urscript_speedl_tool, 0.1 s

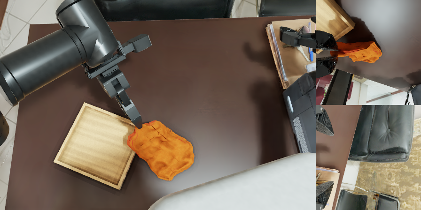R 373 635 463, -27 59 76, 94 0 33, 92. L -54 721 199, 42 69 -59, 40 -72 -56, 10. Camera 831, 0 94 33, 100 0 0

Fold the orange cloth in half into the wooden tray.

speedl(in_tool([0.000, 0.000, 0.000, 0.00, 0.00, 0.00]), a=5) # right
rq_move(0) # right
speedl(in_tool([-0.047, 0.001, 0.000, -0.05, 0.26, -0.15]), a=5) # left
rq_move(255) # left
